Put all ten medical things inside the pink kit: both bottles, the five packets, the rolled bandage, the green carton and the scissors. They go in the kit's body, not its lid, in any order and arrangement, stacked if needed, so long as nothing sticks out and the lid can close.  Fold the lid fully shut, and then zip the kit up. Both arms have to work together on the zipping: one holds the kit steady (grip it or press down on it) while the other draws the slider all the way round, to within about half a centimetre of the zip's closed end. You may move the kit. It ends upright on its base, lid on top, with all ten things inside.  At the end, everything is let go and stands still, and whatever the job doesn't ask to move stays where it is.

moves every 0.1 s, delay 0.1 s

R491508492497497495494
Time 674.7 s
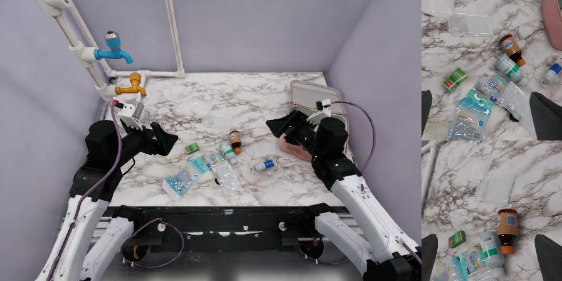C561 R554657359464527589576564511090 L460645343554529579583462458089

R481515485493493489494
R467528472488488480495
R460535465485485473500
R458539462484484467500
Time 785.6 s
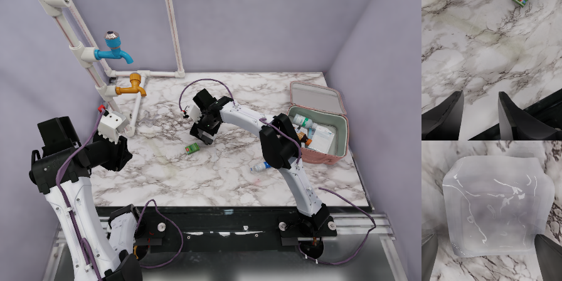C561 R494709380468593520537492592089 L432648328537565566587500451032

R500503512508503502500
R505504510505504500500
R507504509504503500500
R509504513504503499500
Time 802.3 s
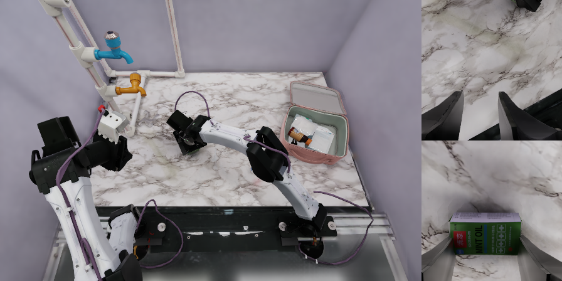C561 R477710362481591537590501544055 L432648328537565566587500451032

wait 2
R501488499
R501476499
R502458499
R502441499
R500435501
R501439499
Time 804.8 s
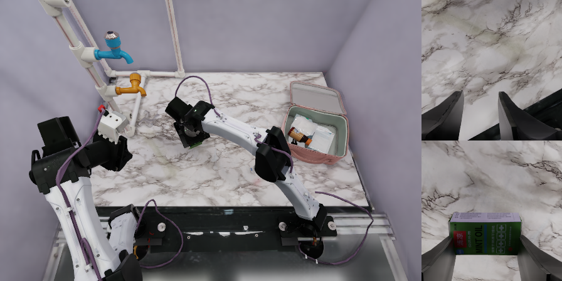C561 R483695361487594533590497543055 L432648328537565566587500451032

R571454521506493508490
R570451522508491509490
R570460518507489508490
R571471514504487505490
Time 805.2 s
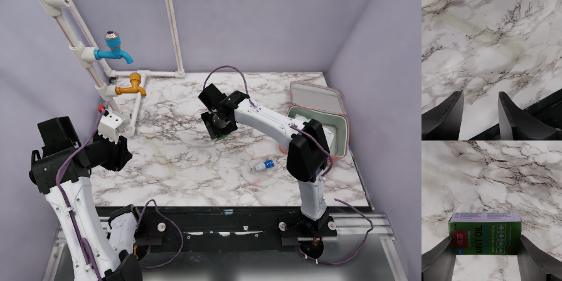C561 R509685366486593534591499542055 L432648328537565566587500451032

R572477511503486503490
R573477511503486503490
R575479509503485502490
R575479507503485502490
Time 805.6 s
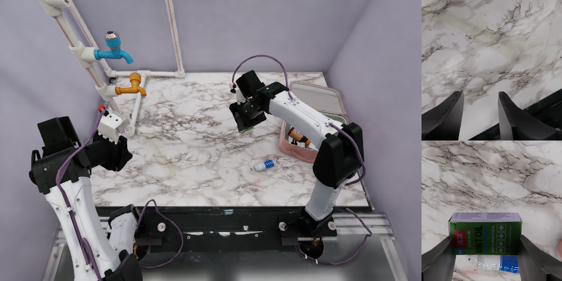C561 R534679372483592534589500545055 L432648328537565566587500451032

R577486505502485502490
R577494502500484501490
R576500501499483501490
R574503501499483501490
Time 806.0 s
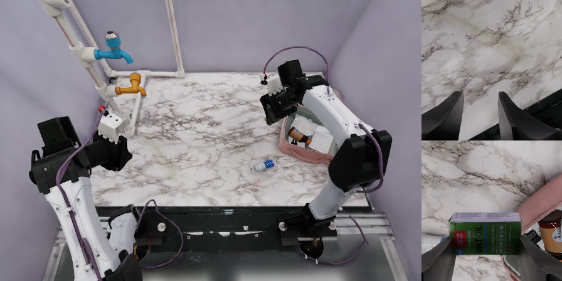C561 R561674377481591536587500549055 L432648328537565566587500451032

R573504501500483502490
R571504504500483502490
R571505509501482502490
R570506512501482503490
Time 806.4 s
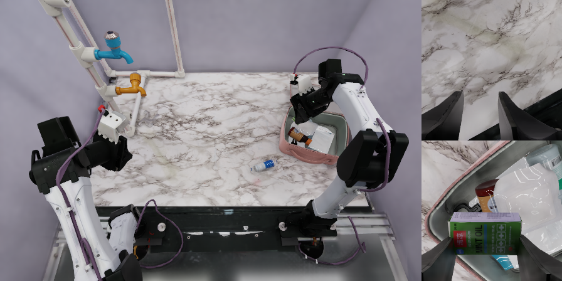C561 R589675378480592534585499553055 L432648328537565566587500451032

R569508510500482503490
R569508509500483504490
R548524505500485504490
R527541502500486504490
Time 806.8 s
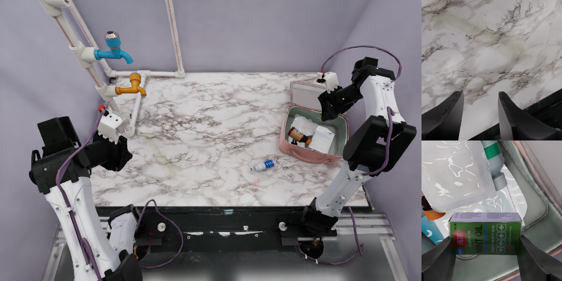C561 R616677383478592533581498559055 L432648328537565566587500451032

R503555498499488505490
R491561502501490505490
R491555506503492504490
R492546509505494503490
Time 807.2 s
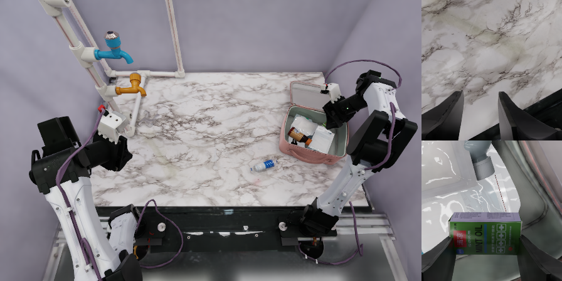C561 R622691381475593527577503563055 L432648328537565566587500451032

R494527511506495503490
R494515511506496503490
R492508508505496503514
R491507505503496504513
